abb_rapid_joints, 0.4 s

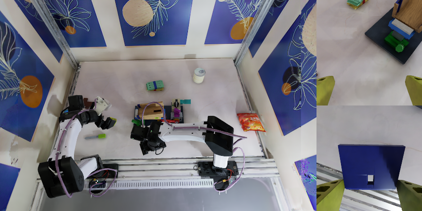R joints 75 103 73 -54 2 54, 100 26 58, 6 9 -99, 36 -93 -6, 65. L joints 11 62 43 -43 39 51, 260 249 142, 47 -55 -70, -76 -65 1, 92. Camera -169 -15 949, 51 1 -86, -2 -100 -2
T_ROB_R: MoveAbsJ [74.6,103.4,73.2,-54.0,2.2,53.8], vmax, fine, tool0;
T_ROB_R: g_MoveTo 65.4;
T_ROB_L: MoveAbsJ [11.4,62.2,43.0,-43.2,39.2,51.4], vmax, fine, tool0;
T_ROB_L: g_MoveTo 91.9;

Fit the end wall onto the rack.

T_ROB_R: MoveAbsJ [73.9,93.9,75.5,-55.6,-1.7,44.9], vmax, fine, tool0;
T_ROB_R: g_MoveTo 24.9;
T_ROB_L: g_MoveTo 92.5;
